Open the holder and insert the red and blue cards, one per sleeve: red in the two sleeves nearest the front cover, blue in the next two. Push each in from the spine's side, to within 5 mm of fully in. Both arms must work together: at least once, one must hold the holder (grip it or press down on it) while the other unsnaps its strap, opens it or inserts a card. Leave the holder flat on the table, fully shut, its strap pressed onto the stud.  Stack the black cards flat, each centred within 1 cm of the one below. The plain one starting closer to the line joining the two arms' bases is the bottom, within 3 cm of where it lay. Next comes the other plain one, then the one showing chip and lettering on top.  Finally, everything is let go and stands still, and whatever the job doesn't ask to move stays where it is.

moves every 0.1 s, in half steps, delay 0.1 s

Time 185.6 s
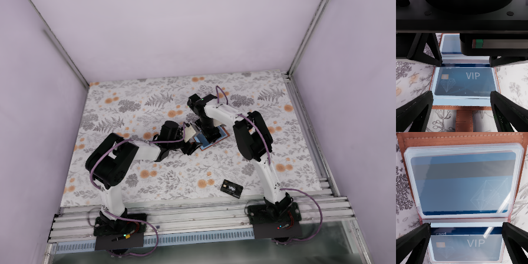C560 R510728371508600502550498413084 L496723365571555544553499415070

R509498508 L500508494
R507498507 L500504497
R507498507
R507498507
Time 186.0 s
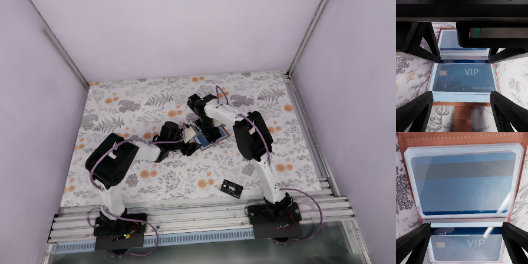C560 R510728371508600502550498413084 L496724364571556543553499415070

R507498507503500497514 L494500495
R506498505501500499510 L485500489
R503498506501500499508 L456494474
L430482464
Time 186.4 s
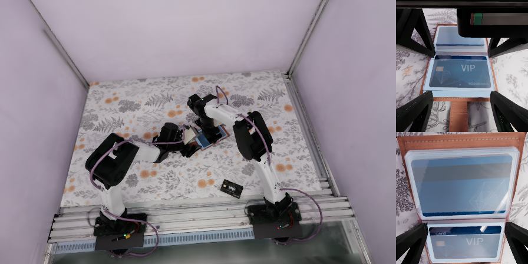C560 R510728371509600502550498413092 L495726362571558541552498414070

R497494503 L412466460507500495500
R496492502 L408460462508500494500
R497478500 L431468469507502495500
R500466497 L452480475506504497500
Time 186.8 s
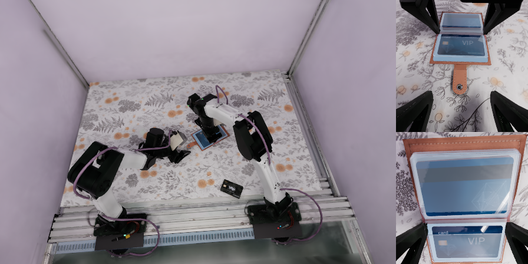C560 R510727372509600504550499413092 L481723355570557543553497415070

R501454496 L478490485
R503444494 L490498491
R505450494494484500500 L496500496
R511460494494470500500 L496500499
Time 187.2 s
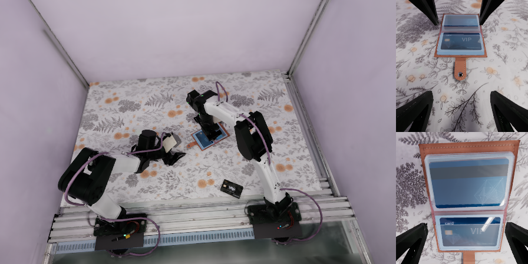C560 R509722373509600504550499414092 L478722352572555542552499414070

R518476495492444500500 L496500502
R520482499490424502500 L496498502
R523484505489406503500 L496498502
R523486505487392505500 L496498502
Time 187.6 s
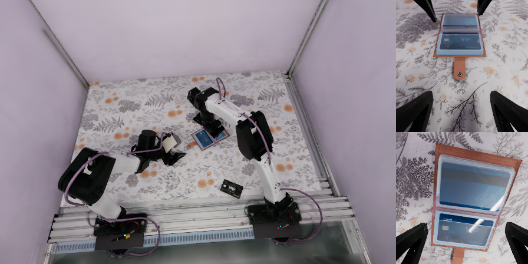C560 R511720374509599503570496429092 L477722352572555542551499414070

R520486502486384506500
R516486501486378509500
R514488499488380511500
R513488498488382511500
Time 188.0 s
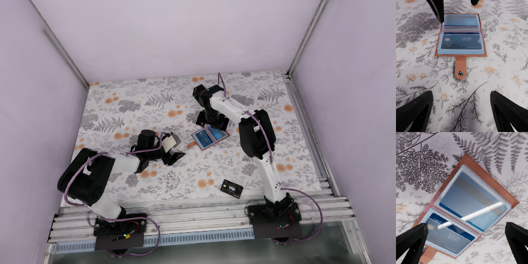C560 R515720376509600502596492473092 L477721352572555542552498414070

R513490498489384512500
R508490500491382513500
R504498498492402515500
R501504496494420513500
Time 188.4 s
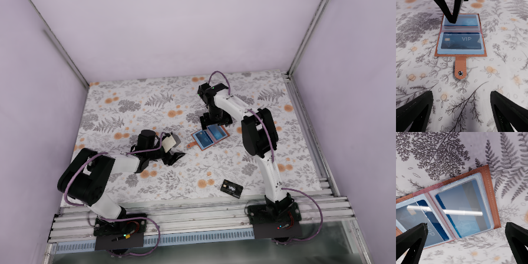C560 R519721378507600499596493526092 L477721352572555542552498414070

R494508495496448513500
R490508496499470513500
R486502498499484513500
R487496499502492513500
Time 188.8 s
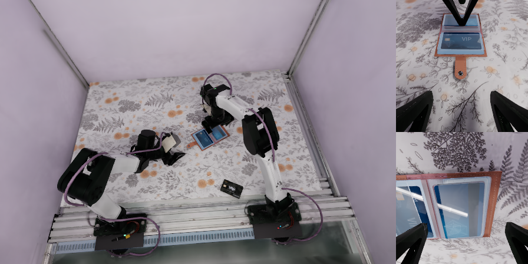C560 R521724377507600498586495550092 L477721352572555542552498414070

R487492499502496513500
R489494498501500511500
R487490496501500511500
R489490498501500511500
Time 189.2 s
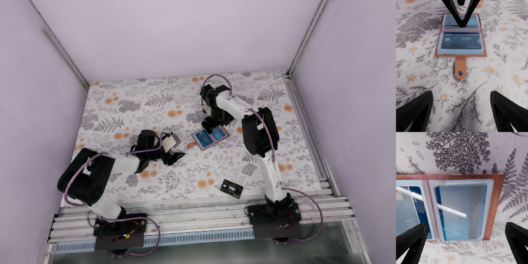C560 R520724377506600498585495553092 L477721352572555542552498414070

R489490498501500511500
R493488499500500508500
R494490500
R497496500
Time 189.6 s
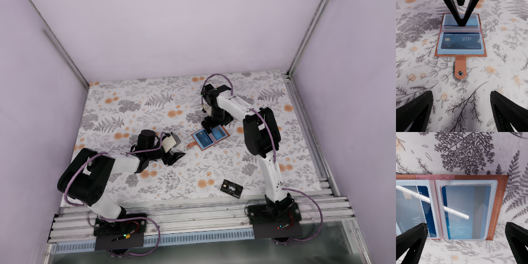C560 R519723377502600498585499553092 L477721352572555542552498414070

hold
hold
hold
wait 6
R503508503500502497486
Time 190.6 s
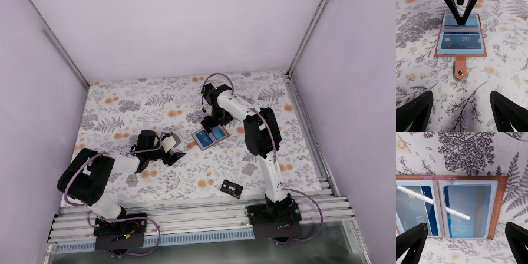C560 R519723377501600498585500553092 L477721352572555542552498414070

R504512504500502497486
R504518504499502499491
R502526504
R503530503
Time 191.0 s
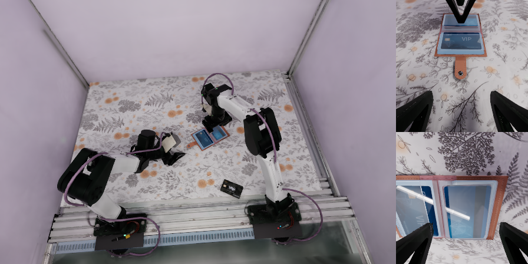C560 R519723377501600499585500552079 L477721352572555542552498414070

R504536501
R504540498
R504540498
R503538500
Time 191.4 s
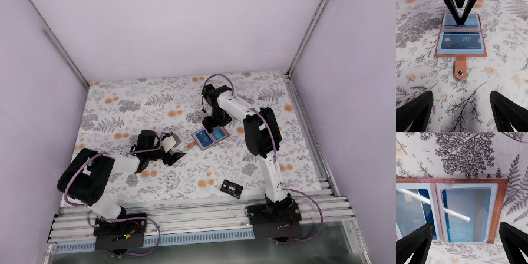C560 R519724378500600500585500552079 L477721352572555542552498414070

R504540498
R504536498
R506534497
R506532497
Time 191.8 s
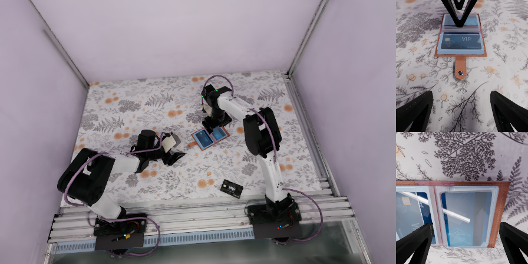C560 R519725378500600500585500552079 L477721352572555542552498414070

R506532497496502496500
R505532494496502496500
R505532494496502496500
R505528494494502497500
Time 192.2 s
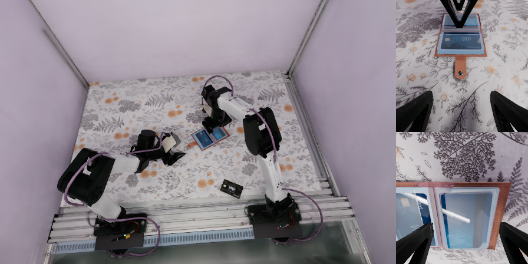C560 R519726378500600500585500552079 L477721352572555542552498414070

R503518497
R500508500
R500500500
R500500500
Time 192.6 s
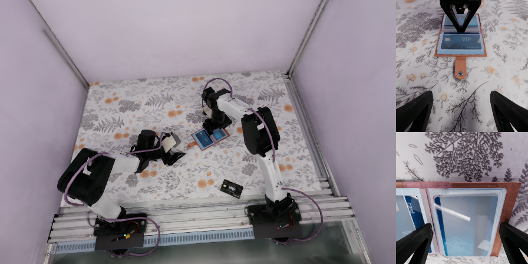C560 R519729377501600498585500552079 L477721352572555542552498414070

hold
R500500500500500500473
R500502500500500500473
R500502500500500500483
R497502494500500500494
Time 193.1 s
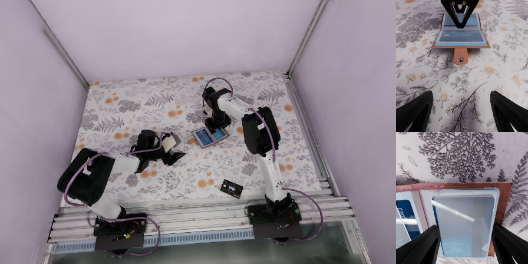C560 R520729378501600499586499551058 L477721352572555542552498414070

R497502494500500500495
R498500496
R498500496
R498500496499500501506
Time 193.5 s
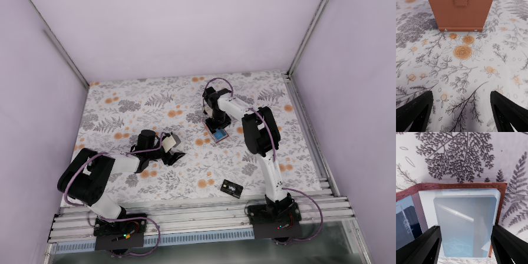C560 R520729378502600499586499551056 L477721352572555542552498414070

R498500496
R498500496
R498500496
R498500496
R498500496
R498500496
R498500496
R498500496
R498500496
R498500496
R498500496
R498500496499500499518
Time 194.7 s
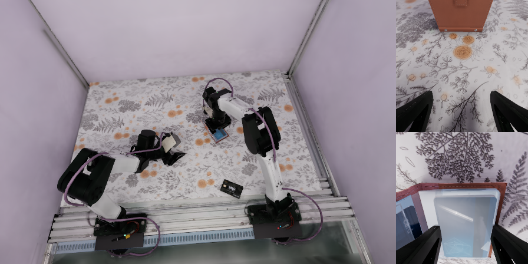C560 R520729378501600499586499551056 L477721352572555542552498414070

R498500496499500499518
R500498497499500499513
R506498503
R510492507
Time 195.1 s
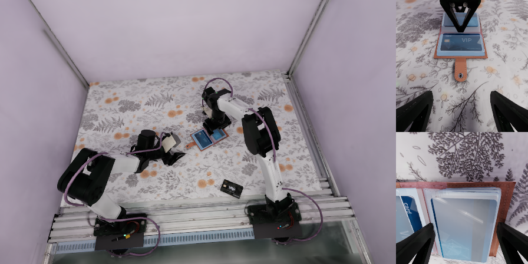C560 R519729377499600498586502552073 L477721352572555542552498414070

R509488508
R509478508
R509468508
R506452514
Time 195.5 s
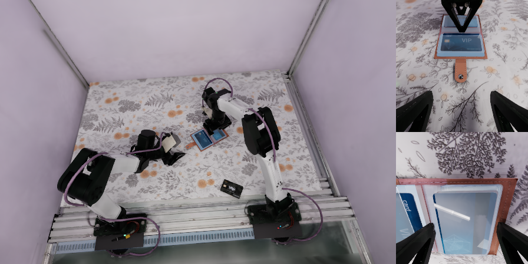C560 R519729376500600496586502552073 L477721352572555542552498414070

R504436520507500498500
R501442523510500498500
R502454521510500498500
R502464518508500500500
